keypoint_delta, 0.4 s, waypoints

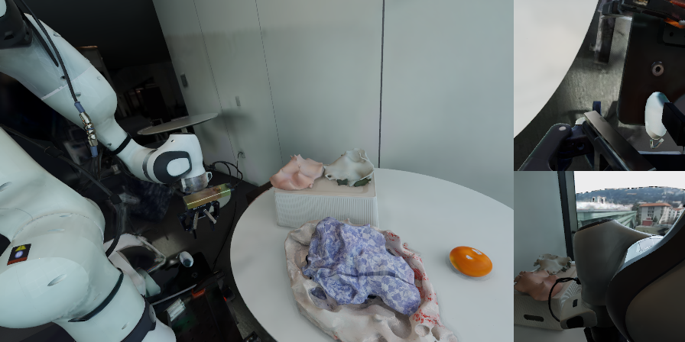R -276 441 587, -9 99 -10, -80 -13 -59, 63. Camera 567, -8 39 92, 98 20 0

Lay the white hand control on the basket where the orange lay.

R407541506495499494507499493
